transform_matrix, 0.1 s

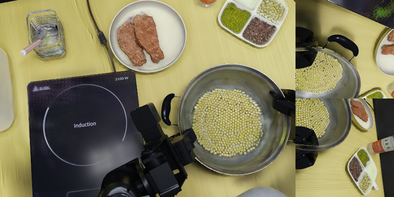R 360 -316 61, 68 35 -65, 24 -94 -25, 8. L 307 -69 59, 37 -35 -86, 12 -90 42, 8. Camera 195 49 1025, 22 -5 -97, -20 -98 0
right matrix: 0.692 0.244 0.679 0.360 -0.013 -0.936 0.351 -0.316 0.721 -0.252 -0.645 0.061; gripper: 0.008
left matrix: 0.920 0.122 0.372 0.307 0.262 -0.898 -0.354 -0.069 0.291 0.423 -0.858 0.059; gripper: 0.008

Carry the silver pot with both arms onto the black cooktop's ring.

right matrix: 0.692 0.244 0.679 0.360 -0.013 -0.937 0.350 -0.318 0.721 -0.251 -0.645 0.067; gripper: 0.000
left matrix: 0.920 0.122 0.372 0.307 0.263 -0.897 -0.356 -0.070 0.291 0.425 -0.857 0.065; gripper: 0.000
